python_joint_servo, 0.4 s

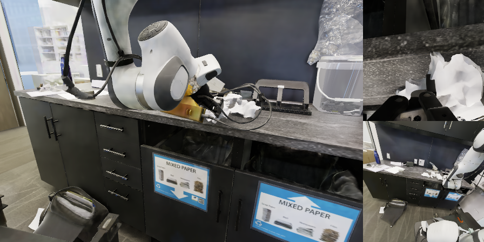R joints -1 37 -14 -132 9 216 8, 636 -209 54, 67 -33 -66, 45 89 1, 44. Camera 34 -242 223, 92 21 -32, 23 -97 1
arm.servo_j([-0.013, 0.641, -0.243, -2.304, 0.163, 3.776, 0.144])
arm.gripper.move(0.044)

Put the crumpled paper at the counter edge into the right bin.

arm.servo_j([0.003, 0.590, -0.255, -2.338, 0.167, 3.736, 0.122])
arm.gripper.move(0.005)
